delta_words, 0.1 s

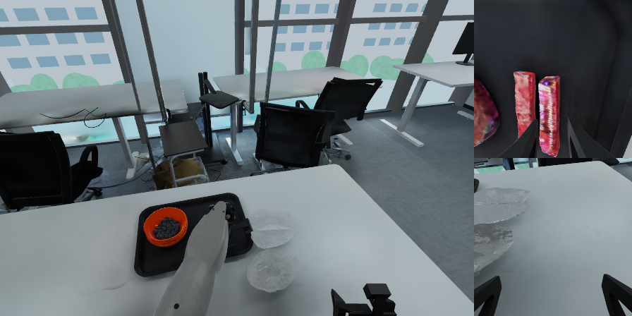R 294 636 287, -1 38 92, 100 3 0, 89. L -55 743 512, -4 98 21, 29 21 -93, 25. Base. Camera 775, 0 58 81, 100 0 0

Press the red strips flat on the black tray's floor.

R right 0 tipaway 0 L right 1 down 1 away 1 tipaway 0 close 1 B500500500
